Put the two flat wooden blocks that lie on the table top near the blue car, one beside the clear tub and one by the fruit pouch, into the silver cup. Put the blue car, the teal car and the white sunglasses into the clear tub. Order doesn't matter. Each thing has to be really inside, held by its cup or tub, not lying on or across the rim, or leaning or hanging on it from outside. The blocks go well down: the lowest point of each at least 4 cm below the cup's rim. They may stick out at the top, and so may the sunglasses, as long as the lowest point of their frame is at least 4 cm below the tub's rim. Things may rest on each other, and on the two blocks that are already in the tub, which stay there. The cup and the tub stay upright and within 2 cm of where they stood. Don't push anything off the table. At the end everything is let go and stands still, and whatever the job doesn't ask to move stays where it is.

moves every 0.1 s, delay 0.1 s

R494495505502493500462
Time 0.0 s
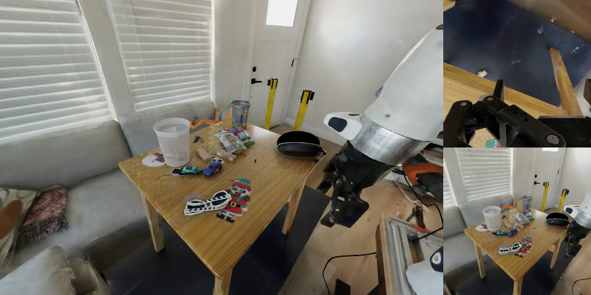C532 R556583319485598511468505406087e680488286

R488491511504485499462
R481488517507478499465
R476487522508475499476
R472488523508473498486
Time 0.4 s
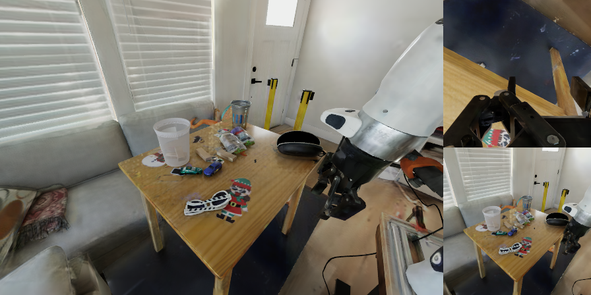C532 R554580322483598513483511402054e678488288

R471490524508473497500
R470491524509472497500
R469491524509472497500
R469492524509472496500
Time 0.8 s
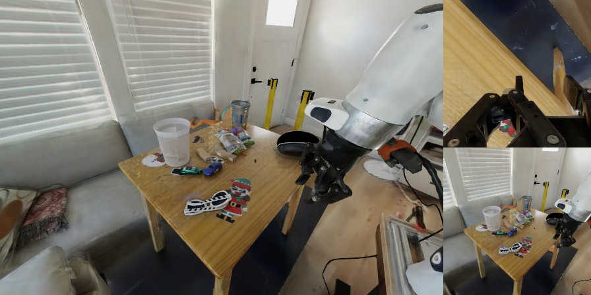C532 R547578329482597517510519402049e672485291

R470492524509472496500
R469492524509472496500
R469492524510472496500
R469492524510473496500
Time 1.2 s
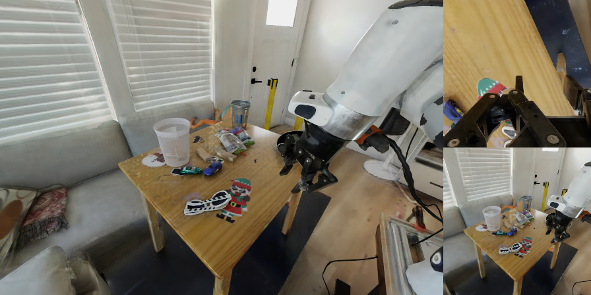C532 R540576335480596520536526411049e666483295

R469492524510473496500
R469492525510473496500
R469492525510473495500
R468492526511473495500
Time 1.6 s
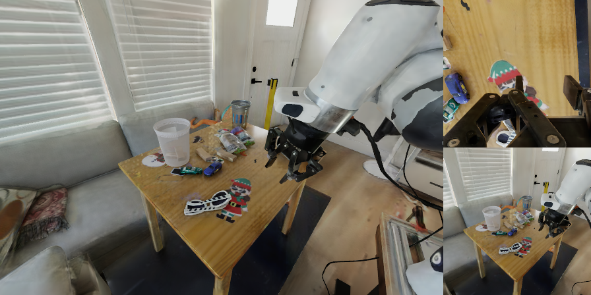C532 R533574342478595524559532426049e659482299

R468492525511473495500
R468493525511473494500
R468493525511473494500
R468493526511473494500
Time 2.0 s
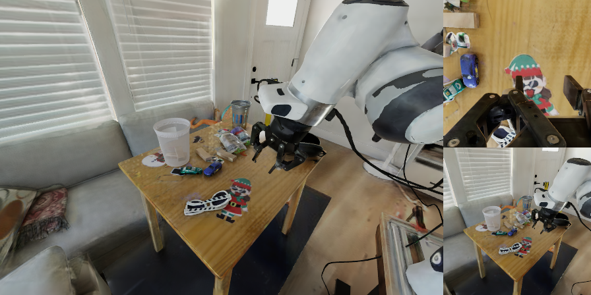C532 R525572348477593527578535448049e653482302

R468493526511473494500
R468493526512473494500
R468493526512474494500
R467493526512474493500
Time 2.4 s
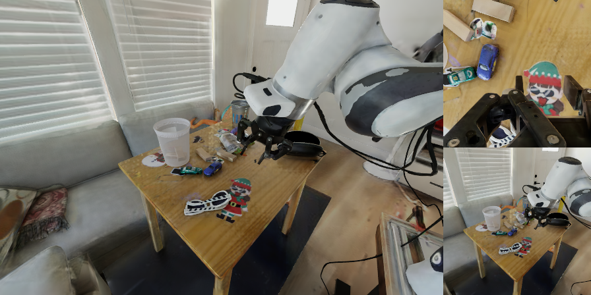C532 R518570355475592531590534474049e646482305

R467494526512474493500
R467494526512474493500
R467494526512474493500
R468494526513474492500
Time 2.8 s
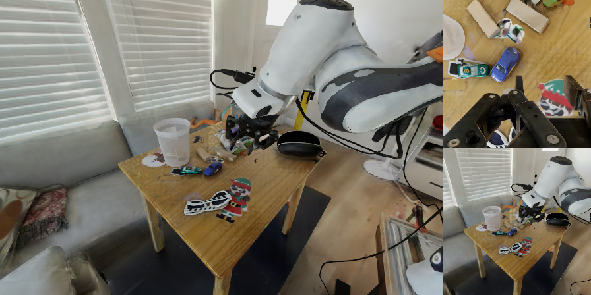C532 R511569361473590534596528501049e640483308

R468494527513475492500
R467494527513475492500
R467494527513475492500
R474496521510482494500
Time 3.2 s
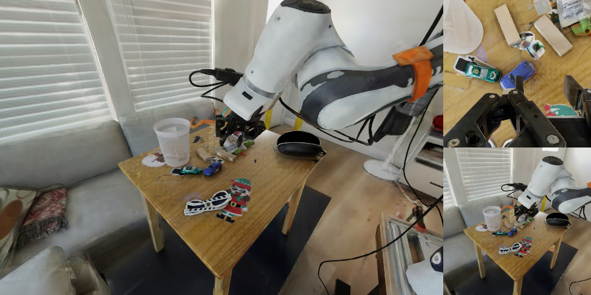C532 R504568368471588537594519528049e633484310

R476496520509484495500
R478496519509485495500
R479495519509485495500
R483496516507489496500
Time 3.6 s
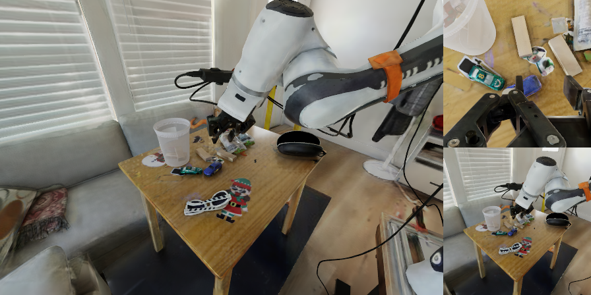C532 R499567372471587540590511543049e629485312

R485497515506490497500
R486498514506491497500
R487498514506491497500
R487499514505491498500
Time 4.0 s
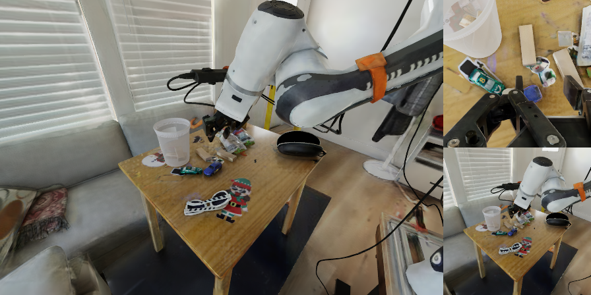C532 R496567374470586541586505551049e626486313

R487499514505491498500
R487499514505492498500
R489499512504494498500
R491498509504496499500
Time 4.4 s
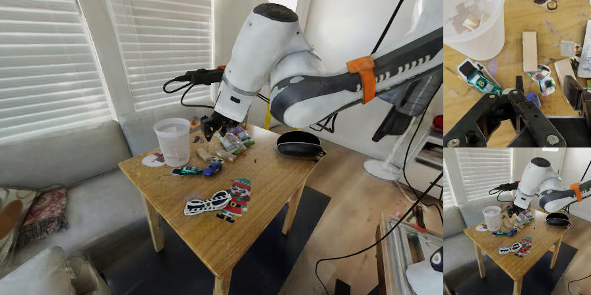C532 R494567376469586541582502557049e624487314

R493498507503497500500
R494498506
R495498506
R495498506
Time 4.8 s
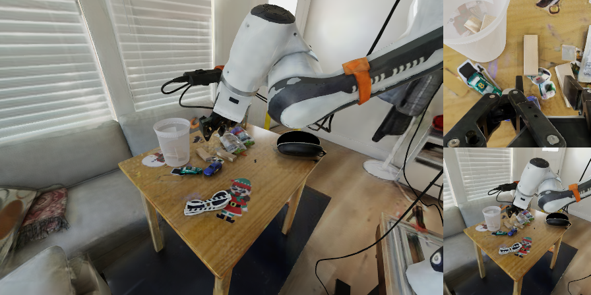C532 R493567377469585542581501559049e623487314

R496499505
R497499504
R498500502
hold
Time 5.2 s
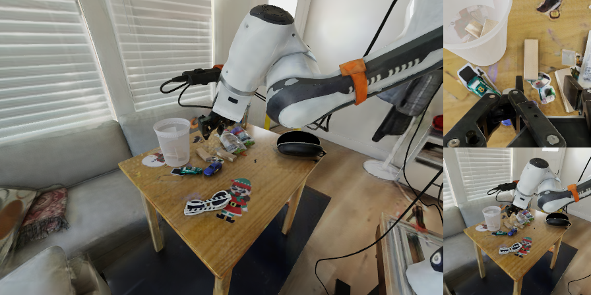C532 R492567378468585543580500559049e623488315

hold
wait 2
R499508501500501500507
R497517503500501500507
R495529506500502500505
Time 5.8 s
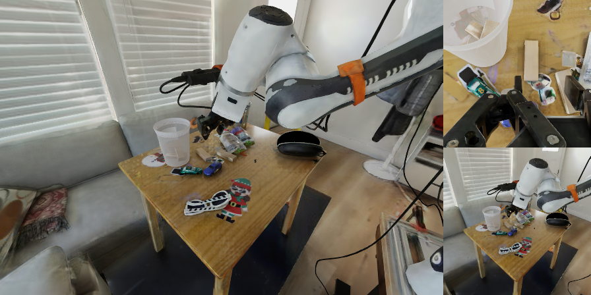C532 R491567378468585543580500560057e621488315

R493539509499503500500
R492543511499504500500
R491543511499504501500
R490537511499504501500
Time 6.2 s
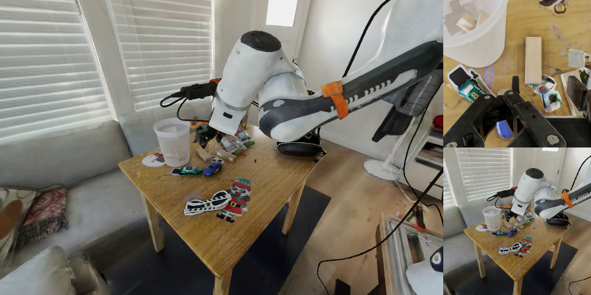C532 R490579381470585543581499559057e616491317

R490531510500503501500
R491525509500503501500
R492521508
R493517507
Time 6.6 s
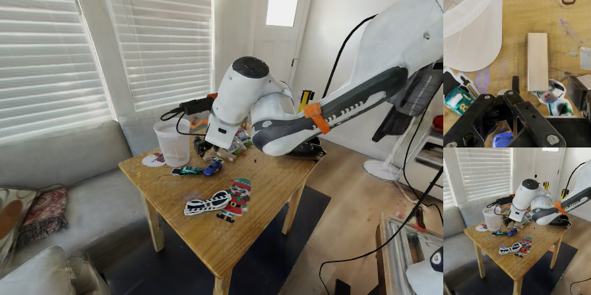C532 R487589384470585543581499558057e611494320

R494514507
R496508505
R497504503
R498501501500502502480
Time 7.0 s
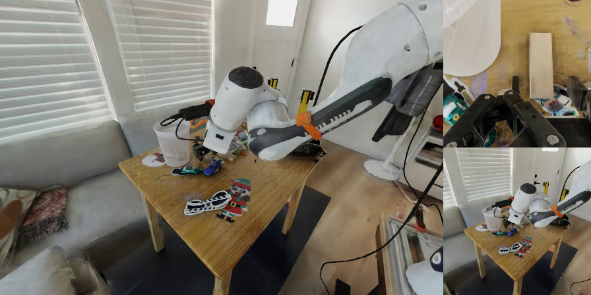C532 R486592385470585543581499558057e609496321

R499499500500502502480
R500499500500502501483
R501500500499502501493
hold
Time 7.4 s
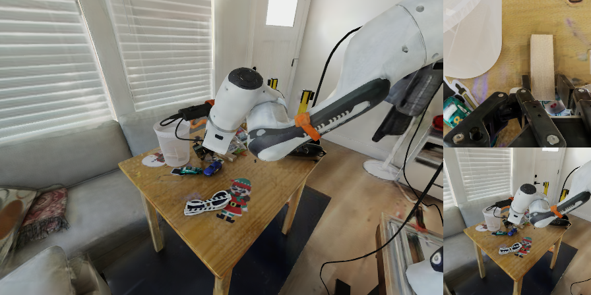C532 R486592385470585543582499558036e608496321

hold
hold
hold
hold
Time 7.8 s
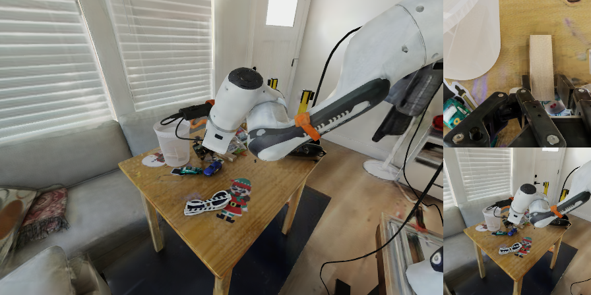C532 R486592386470585544582500557036e608496321

hold
hold
R500500499500500500463
R500500499500500500463
R500500499500500500467
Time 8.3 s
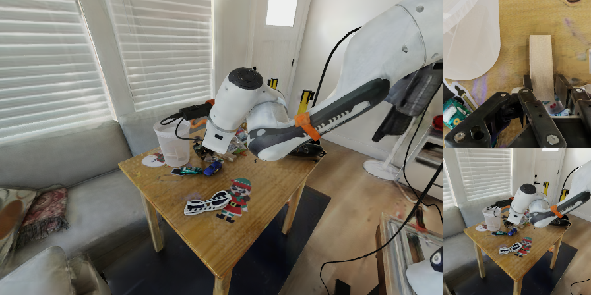C532 R486592386470585544582500557025e608496321

R500500499500500500475
R500500499500500500475
R500500499500500500475
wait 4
R500488499
R500476499
R505467505496506503490
R511462510493512506490
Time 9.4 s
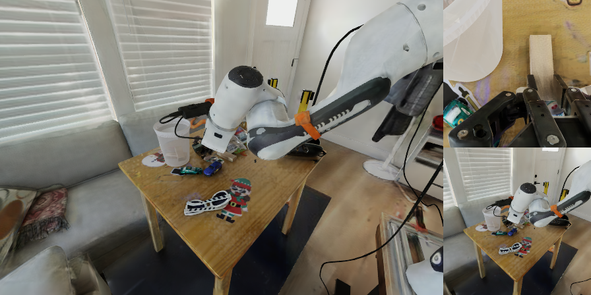C532 R485589386468584544583502556024e610496321

R518464516489517508490
R522467519487520509490
R524471519486521509490
R524473518485522509490
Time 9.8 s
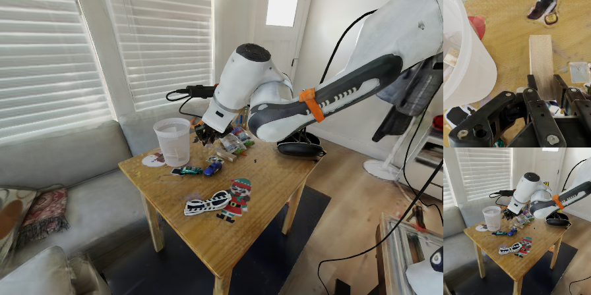C532 R488579392467585541590516540024e614493321

R523474517485522509490
R523474517485522509490
R522474517484522509490
R522474518484522509490
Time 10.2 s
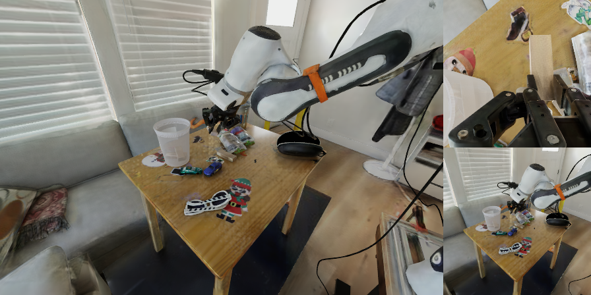C532 R494572399465586537594531516024e618491322

R521475518484522508490
R521475518484521508490
R520475519484521508490
R520475519484521508490
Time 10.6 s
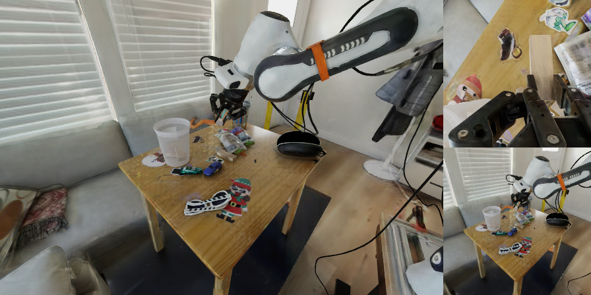C532 R499565406464588532591541490024e621490323

R520475520484522507490
R519475520483522507490
R518476520483521507490
R518476521483521507490
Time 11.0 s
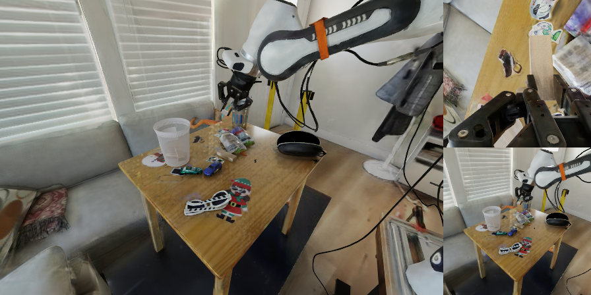C532 R505558414463589527582545464024e623490324

R517477522483521507490
R516477522483521507490
R515478523483521506490
R513479524483521506490
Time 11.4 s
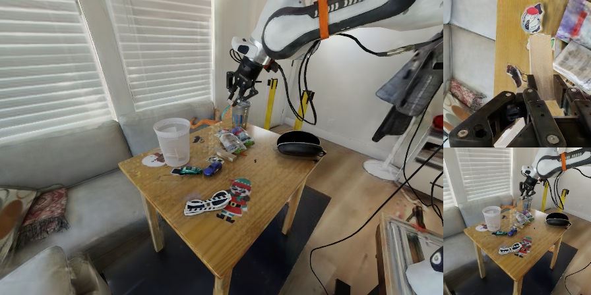C532 R511551421462590523567544440024e624490326

R511481526483521506490
R509482527483521506490
R508484529483521506490
R508485530482521506490
